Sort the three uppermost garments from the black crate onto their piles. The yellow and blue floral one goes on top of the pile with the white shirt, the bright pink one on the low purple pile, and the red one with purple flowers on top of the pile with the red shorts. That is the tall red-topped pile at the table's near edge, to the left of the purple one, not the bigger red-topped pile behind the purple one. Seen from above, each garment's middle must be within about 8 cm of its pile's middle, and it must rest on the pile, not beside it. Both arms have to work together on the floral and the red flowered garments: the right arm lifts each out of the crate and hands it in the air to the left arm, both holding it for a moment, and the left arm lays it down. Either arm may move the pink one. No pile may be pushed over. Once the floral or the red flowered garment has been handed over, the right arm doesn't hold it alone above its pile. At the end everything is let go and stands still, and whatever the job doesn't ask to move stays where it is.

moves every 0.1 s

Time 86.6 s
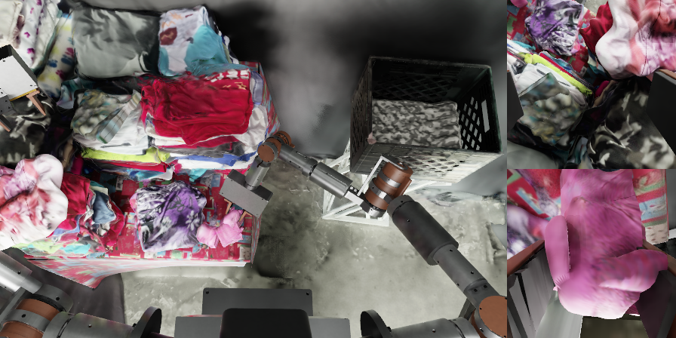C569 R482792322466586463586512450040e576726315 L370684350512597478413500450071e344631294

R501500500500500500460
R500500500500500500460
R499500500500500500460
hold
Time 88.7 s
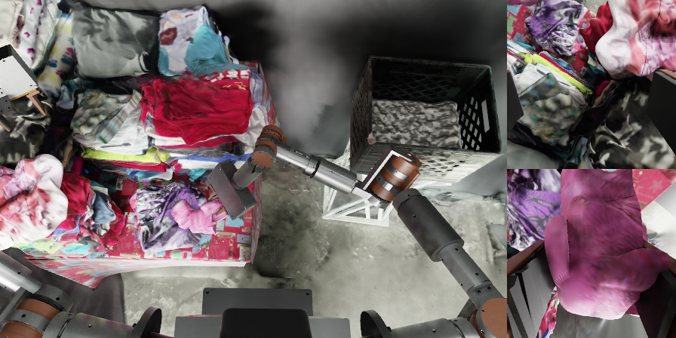C569 R467766322453587484550511414040e576719318 L370684350512597478413500450071e344631294

R465496497500512501490
R464499498500512501490
R467500497500511500490
R471500497500509500490
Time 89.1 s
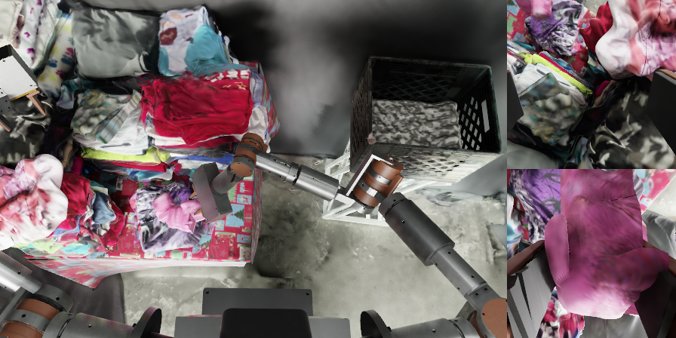C569 R453765322450587493533511406040e565716314 L370684350512597478413500450071e344631294

R476500498500507500490
R480500498500506500490
R485500498500504500490
R489500498500503500490
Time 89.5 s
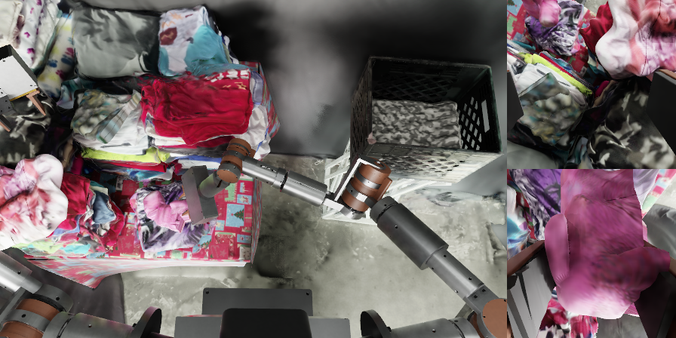C569 R446766322450587497526511404040e558714310 L370684350512597478413500450071e344631294

R494499499
R498499499
hold
R500500500500500500463
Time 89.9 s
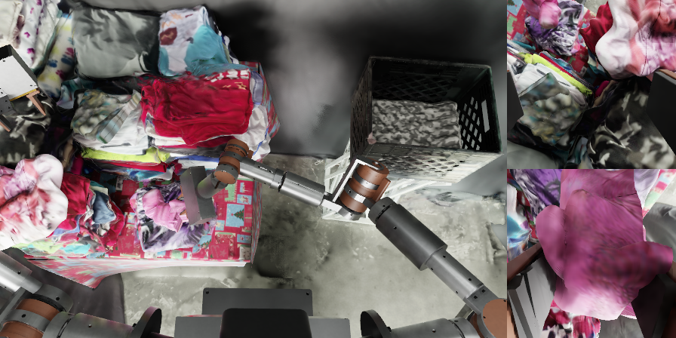C569 R445765322450587497525511404037e557713310 L370684350512597478413500450071e344631294

R500500500500500500463
R500500500500500500463
hold
hold
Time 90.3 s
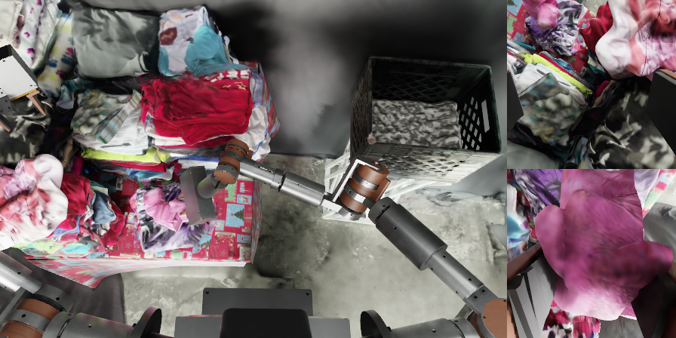C569 R445765322450587497525511404037e557713310 L370684350512597478413500450071e344631294

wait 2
R500501500
R500502500
R500503500
R500503500
R500503500
R500502500
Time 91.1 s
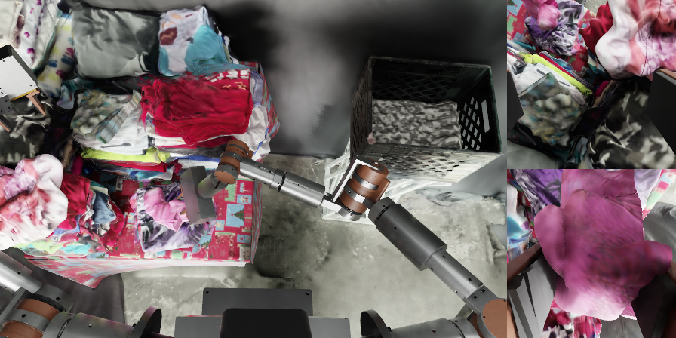C569 R445766322450587498524511404037e557714309 L370684350512597478413500450071e344631294

R500502500
R500503499
R500503499
R500503500
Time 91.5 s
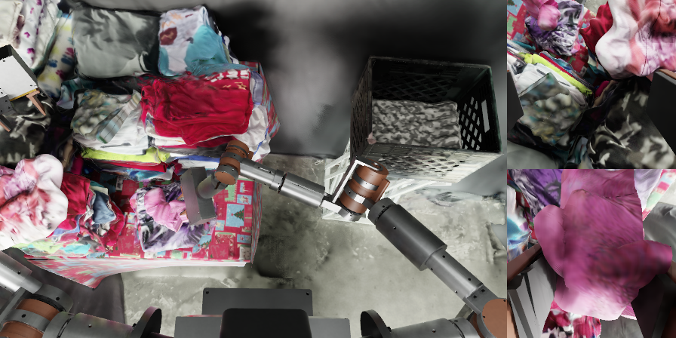C569 R445767322450586497524511404037e557714309 L370684350512597478413500450071e344631294

R500502500e500496502
R500502500e501496502
R500502501
R500503500
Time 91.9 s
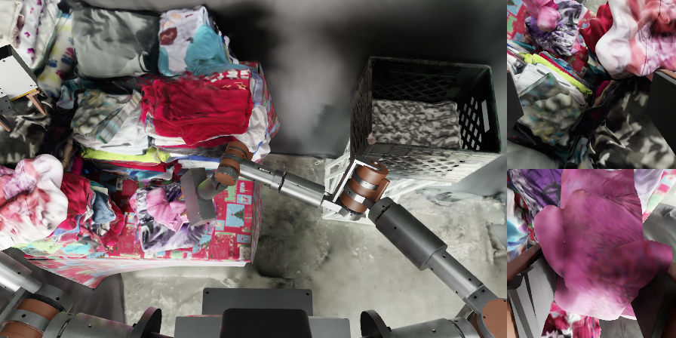C569 R445768322450587498525512404037e558714310 L370684350512597478413500450071e344631294

hold
R500502500
hold
R500502500
R500503500
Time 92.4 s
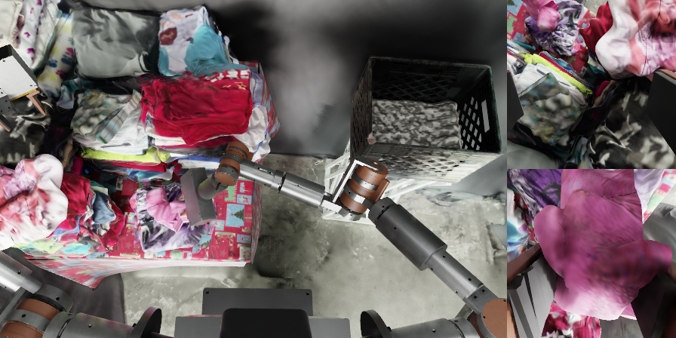C569 R445769322450586498524511404037e558714310 L370684350512597478413500450071e344631294

R500503500
R500503500
R500502500
R500502500
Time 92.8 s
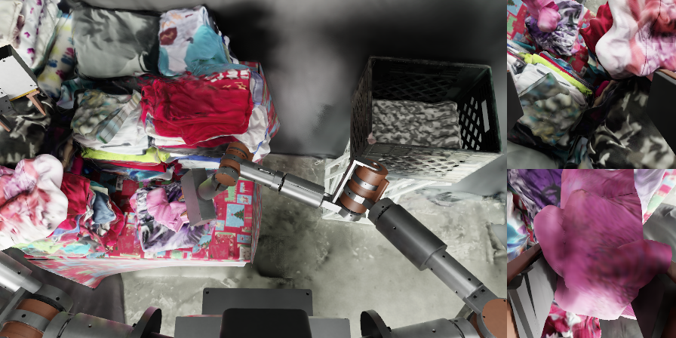C569 R445770322450586497524511404037e558715309 L370684350512597478413500450071e344631294

R500502500
R500503500
R500503499
R500503499
